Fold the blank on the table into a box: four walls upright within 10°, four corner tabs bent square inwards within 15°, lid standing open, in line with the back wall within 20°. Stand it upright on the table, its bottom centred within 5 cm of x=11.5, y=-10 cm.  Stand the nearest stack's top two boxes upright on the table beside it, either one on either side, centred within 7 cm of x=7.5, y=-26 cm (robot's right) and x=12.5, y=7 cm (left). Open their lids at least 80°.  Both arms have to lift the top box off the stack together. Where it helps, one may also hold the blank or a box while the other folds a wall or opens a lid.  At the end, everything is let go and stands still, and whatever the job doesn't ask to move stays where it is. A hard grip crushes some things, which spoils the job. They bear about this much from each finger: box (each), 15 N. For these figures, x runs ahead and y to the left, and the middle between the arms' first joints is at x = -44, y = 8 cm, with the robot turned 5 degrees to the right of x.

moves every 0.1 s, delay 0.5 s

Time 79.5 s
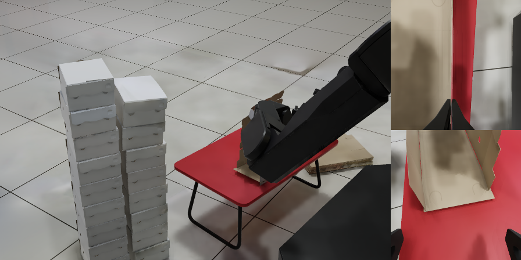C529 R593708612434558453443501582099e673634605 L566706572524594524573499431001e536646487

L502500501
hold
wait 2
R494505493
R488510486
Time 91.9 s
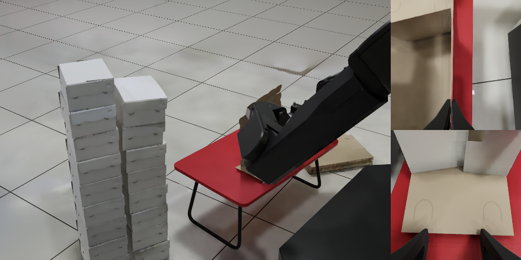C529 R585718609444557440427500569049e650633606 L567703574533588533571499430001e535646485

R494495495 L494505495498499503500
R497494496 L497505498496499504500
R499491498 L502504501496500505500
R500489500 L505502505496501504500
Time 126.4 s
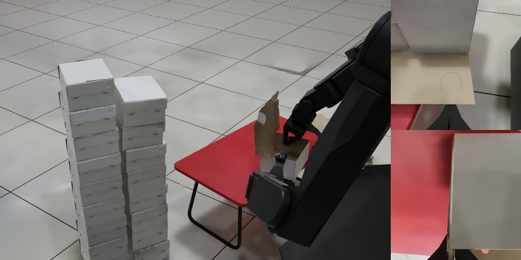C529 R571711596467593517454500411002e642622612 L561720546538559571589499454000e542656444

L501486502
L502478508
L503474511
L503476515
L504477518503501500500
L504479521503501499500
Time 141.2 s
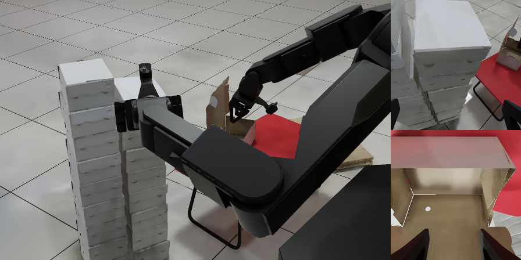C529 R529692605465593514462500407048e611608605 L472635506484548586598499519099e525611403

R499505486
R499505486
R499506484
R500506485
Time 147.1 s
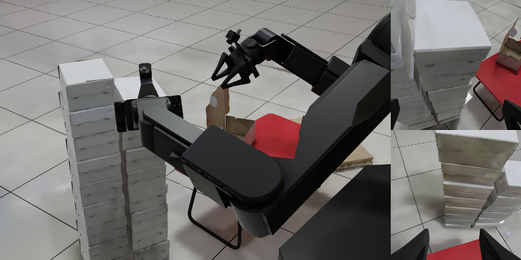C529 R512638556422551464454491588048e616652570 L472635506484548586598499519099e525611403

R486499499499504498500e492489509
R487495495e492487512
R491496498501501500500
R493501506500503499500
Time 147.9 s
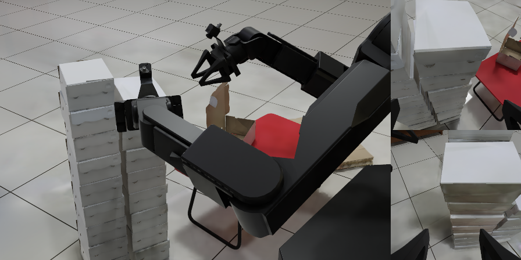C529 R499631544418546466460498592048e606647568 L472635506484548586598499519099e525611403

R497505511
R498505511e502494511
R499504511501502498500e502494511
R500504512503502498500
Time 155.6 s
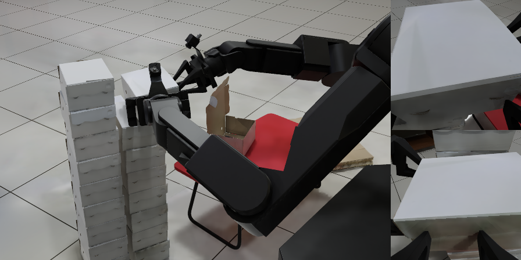C529 R484636542414538466463501593045e599628583 L474640527479537590597498523101e524627417

R502499501 L509485504503504502500
R502499501 L509485504502504502500
R502499501 L509485504502504502500
R502499501 L509485504502504503500
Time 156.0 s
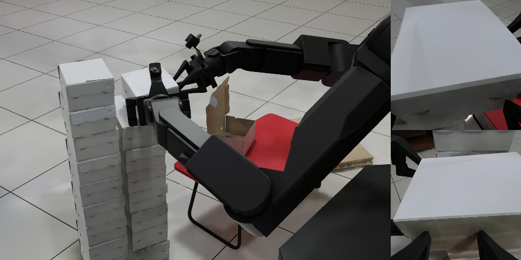C529 R484636542414538466463501593045e599628583 L474640526479537590597499523101e524627417

R502499501 L509485504503504503500
R512497504 L519483508503504503500
R521495508 L528481511502504503500
R531493512500501502500 L539481516502506503500
R536496512499502502500 L543483518503507502500
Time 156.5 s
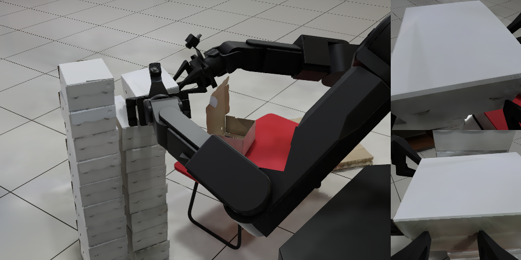C529 R484636542414538466463501593045e599628583 L474640526479537590597498523101e524627417

R540498513499503501500 L546485520504507501500
R541499514500503501500 L547488521503507501500
R530499510 L537488516503507502500
R530499511500502501500 L538489516503507501500
R534499512500503500500 L541490517503507501500
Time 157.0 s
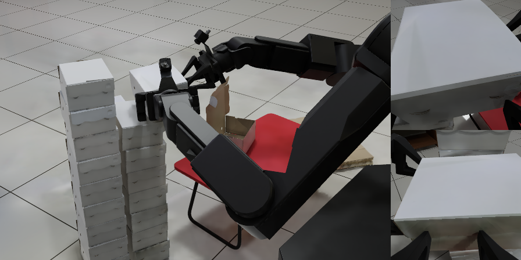C529 R491634544414538466464500593045e605630587 L481638529480538590598500522101e525628417

R532500511 L539490516503507501500
R532501512501502501500 L540492517503507500500
R533501513500504501500 L541491518502506501500
R530502512501503501500 L538492517503507501500
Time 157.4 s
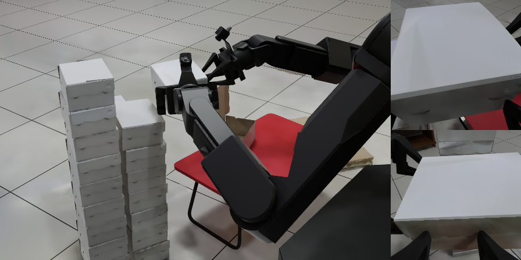C529 R503633548413538469467501594045e616636591 L493637534483537591598500518101e527631418

R531504513501502500500 L540494517503507500500
R533504515501503500500 L541495518502507501500e507517517
R530504514501503500500e532509502 L538495518503507500500
R530506515501503500500e533509501 L538497519503507499500
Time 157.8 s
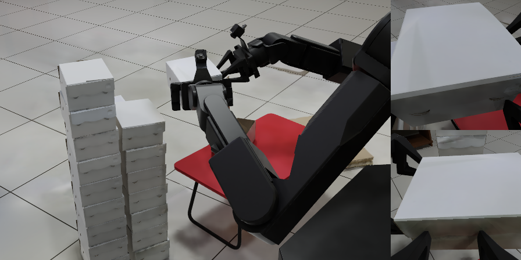C529 R514633553411537472471501596045e625638594 L502636538486537592599500515101e528635421

R530507516500503501500 L538498520502507501500
R528507515 L536497519503507500500
R528507517502503500500 L537498521503507499500
R529508518501504500500 L537498522503507501500
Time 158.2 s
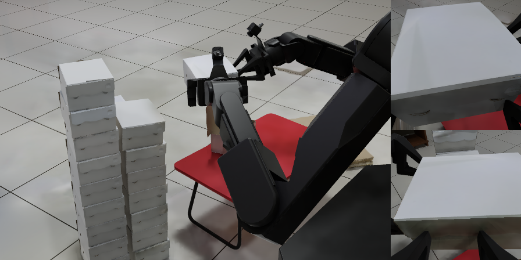C529 R525634558411538476474501597045e636641597 L513637544489537592599500511101e530640426

R527508517501503500500 L535498520503507500500
R527509517501503500500 L536498520502507499500
R529509518500503500500 L536500522502507500500
R527509517500503499500 L535498520503507500500
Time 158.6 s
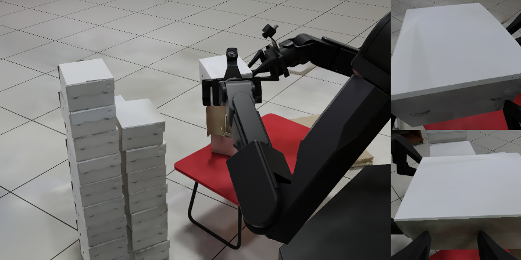C529 R534636563410537479478501597045e648643598 L522640550493537593600500508101e532645432

R527509518501503499500 L537500521502508499500
R528510519501504500500 L536502523502507500500
R526510518501504499500 L535502521502507499500
R526510519501503499500 L536503522502507498500
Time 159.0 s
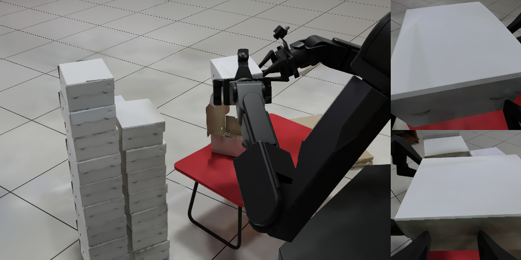C529 R543639569409537482481501598045e658643599 L530643556496537593600500504101e534649437

R527510520501503500500 L535504523502507500500
R525511520501503498500e530493497 L534504522501507499500
R524515521501503498500e528493496 L533507523501507499500
R522514522500504500500 L531509525502507500500
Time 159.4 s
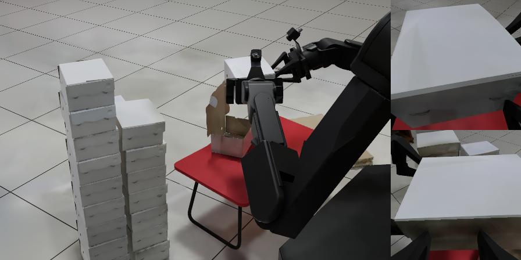C529 R553643575408537486485501599045e671641599 L539646563500537593600500500101e537652444

R521516522501504498500 L530510523501507499500
R520519523501503498500 L530513524500507499500e512508524
R520522525501503499500 L528514526501506500500e512507525
R519519523501503498500 L527511525501506498500
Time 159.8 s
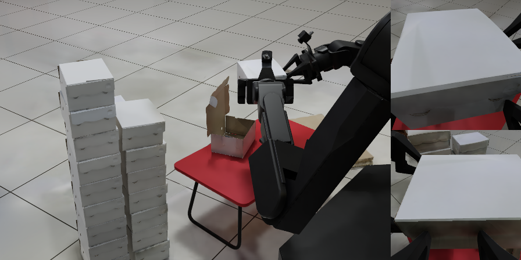C529 R561646581408537489488501599045e682638599 L547649570503537593600500497101e540656451

R518522523501503497500 L527515524500506499500
R517522525501503498500 L526516526501506500500
R516519524501503498500 L526515524500506499500
R517520524501503498500 L526516524500507499500
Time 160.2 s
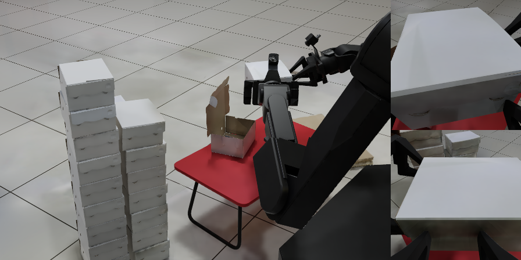C529 R567651588407535492491501600045e689635598 L553654577506536593600501493101e543658457

R517522527501503499500 L526517527501507500500
R516519524502503498500 L525516524500506500500
R517521524502503497500 L525518523500505499500
R517522524502502499500 L526521524500506500500
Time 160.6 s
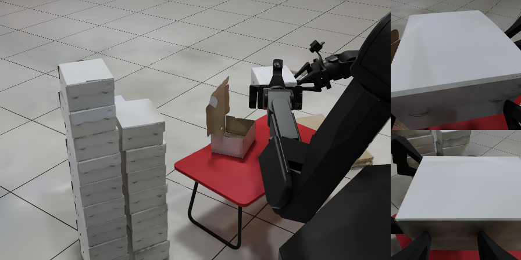C529 R572659596407536494494501600045e694632598 L558662585508536593600500491101e546659464

R514517522502502498500 L523518521499505499500
R514519521502502498500 L522521520499505499500
R513521521502502500500 L522525520500505500500
R513530521502502498500e499506496 L522535520498505500500
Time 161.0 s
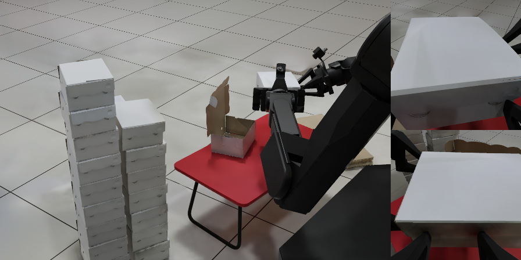C529 R577667603407536497498502600045e697631598 L561668593511535593599501488101e548659472

R510531517 L519537516497504499500
R503518509 L512526509497503500500
R500513506 L509523506498503500500
R499512505 L508522505
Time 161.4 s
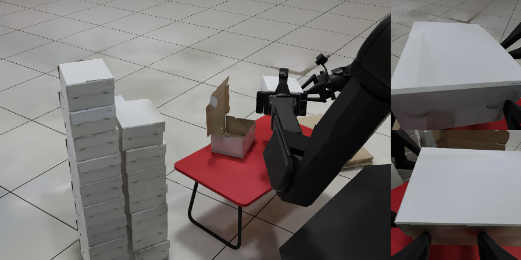C529 R581674610407536499500502600045e697631598 L565674600514533593599501485101e550659478

R498514506 L507525505
R497505505 L506517504
R495501505 L505512504
R495500505502500502500 L505511504
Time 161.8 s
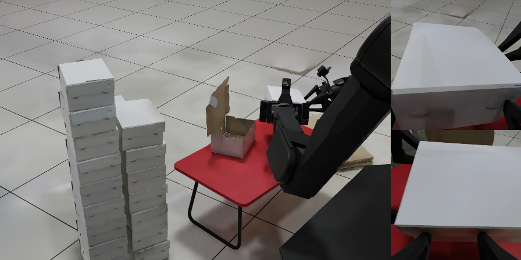C529 R585686615408539500501502600045e696633596 L569684605516534593598500483101e553658484

R495502505 L505513503
R496501504 L505513503
R495499505 L505511504
R495499505502499502500 L504510504
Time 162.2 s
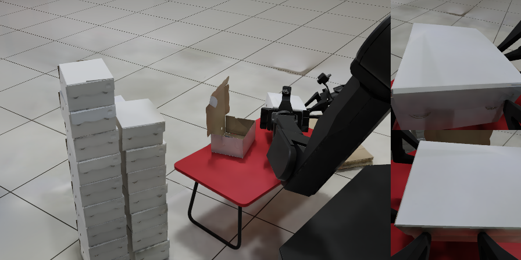C529 R586692615408539501502502600045e695635596 L570691606517534592598500482101e553658486

R494499505 L504510503e496494509
R494497504 L504509502e495494508
R494494503 L504506501
R493491502502500502500 L502504500
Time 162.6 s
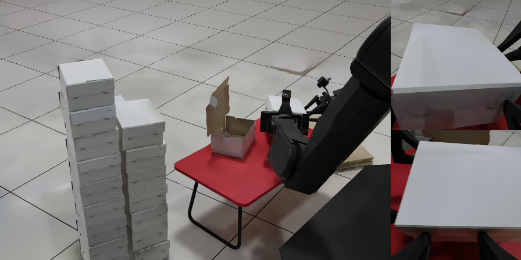C529 R586695616408539501502502600045e693636595 L570694606517534592598500482101e554658488

R493491502502499502500 L502503500
R492490500502499502500 L502503500
R493490501502499503500 L502503500
R492490500501499503500 L502502500
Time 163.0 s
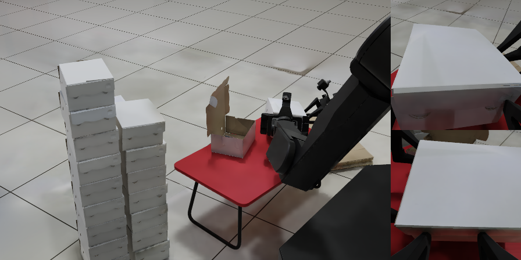C529 R587698617408540501502502600045e692637595 L571696607517534592598500481101e553656490

R493490501 L502503500
R493491501 L502503500
R493491500 L502503500
R493491501 L502503500
R493491500 L502503500
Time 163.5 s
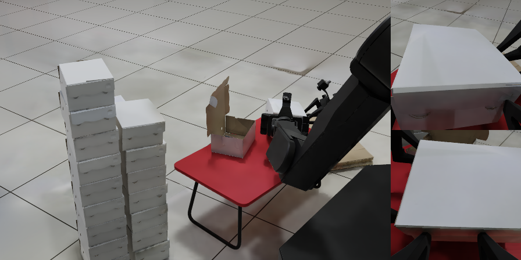C529 R587699617408539501502502600045e692637595 L571697607517534592598500481101e553656490

R493491501 L502503500
R493491501 L502502500
R493500501 L502512500
R493509501 L502520500
R494515501 L503527500
R495512502 L504524501
R494506504 L504518502
R493503504 L503514502
R493501504 L503512502
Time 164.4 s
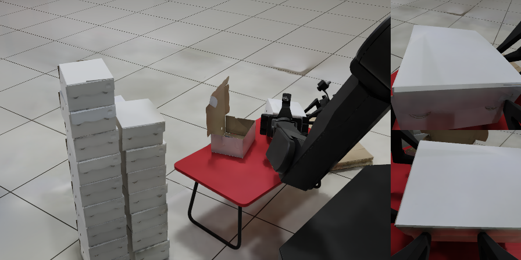C529 R587700617408538501502502600045e691638595 L570698607517533593598500481101e553656491

R494501504 L504512502
R494497504 L504508502
R494497504 L504508501
R493497504502499502500 L503508501
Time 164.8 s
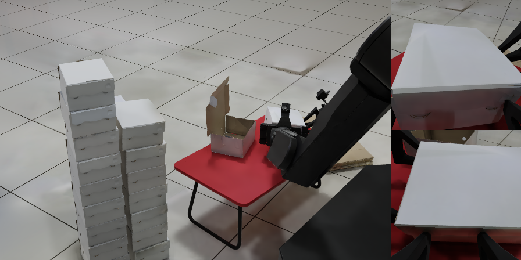C529 R587707616408539501502502600045e688641594 L570705607517534593598500482101e555656493

R493500503 L503510501
R493498503 L503508502
R494497502 L504505501e498495508
R495497502 L505502501e498495506
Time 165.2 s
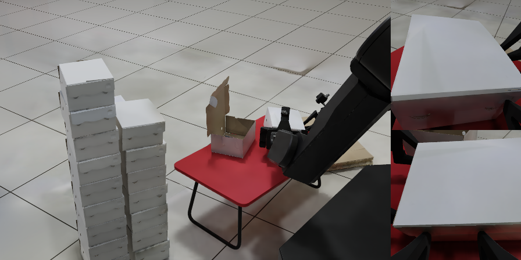C529 R587710616408539501502502600045e686642594 L571709607517534592598500481101e555655495

R495496501 L505503500
R495496500 L504503499
R495496500 L504503499
R495496500 L504503499
